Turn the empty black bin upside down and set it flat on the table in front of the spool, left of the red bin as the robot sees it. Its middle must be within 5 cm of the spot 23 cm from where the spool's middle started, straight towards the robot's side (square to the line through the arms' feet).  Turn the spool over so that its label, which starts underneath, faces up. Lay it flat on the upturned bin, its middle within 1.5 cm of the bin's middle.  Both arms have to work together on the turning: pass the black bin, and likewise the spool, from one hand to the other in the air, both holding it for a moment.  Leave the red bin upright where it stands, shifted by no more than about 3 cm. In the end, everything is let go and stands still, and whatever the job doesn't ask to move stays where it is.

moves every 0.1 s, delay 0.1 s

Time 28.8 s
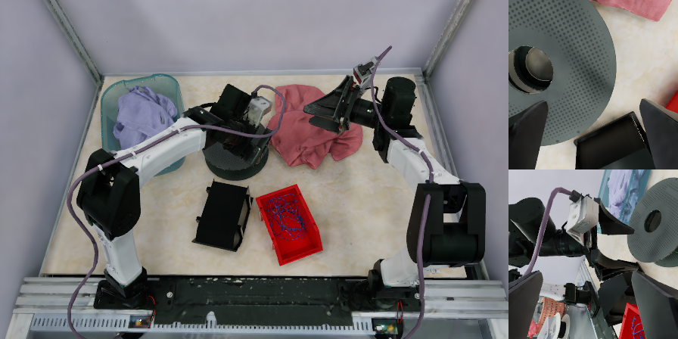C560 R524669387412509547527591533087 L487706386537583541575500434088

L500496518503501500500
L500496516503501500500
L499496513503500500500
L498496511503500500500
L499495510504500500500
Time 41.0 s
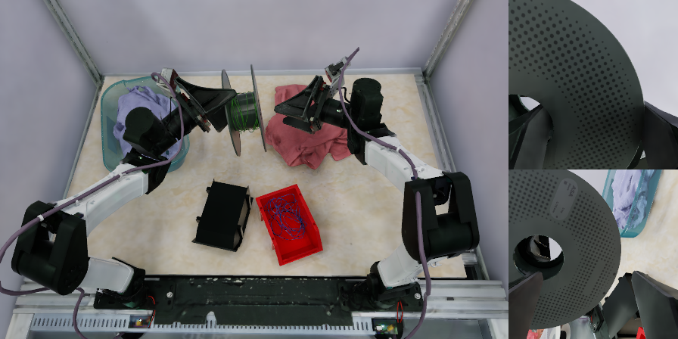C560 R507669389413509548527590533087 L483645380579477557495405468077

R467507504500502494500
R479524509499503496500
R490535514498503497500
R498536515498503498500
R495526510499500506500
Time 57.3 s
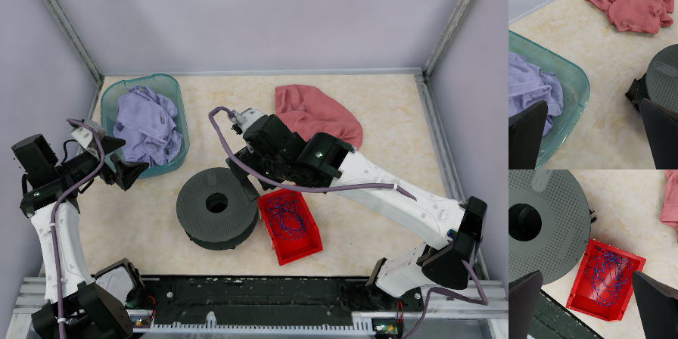C560 R495675349458575552577499564087 L423671364567522571573502431089

hold
hold
hold
hold
hold
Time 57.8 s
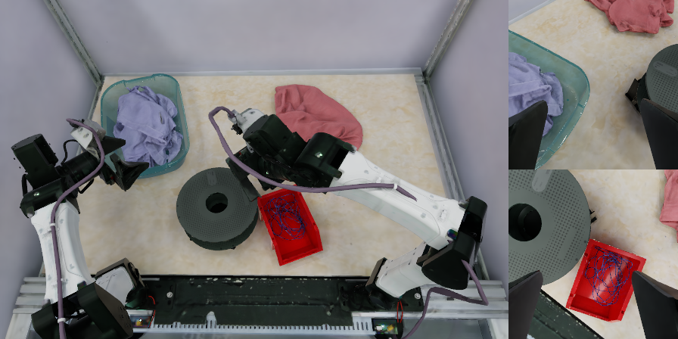C560 R495675349458575552577499564087 L423671364567522571573502431089

hold
hold
hold
hold
hold
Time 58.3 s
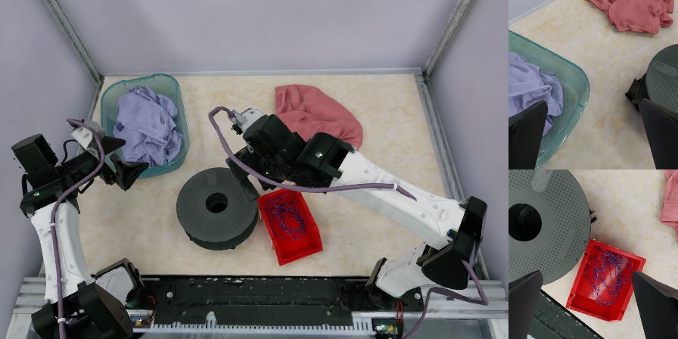C560 R495675349458575552577499564087 L423671364567522571573502431089

done
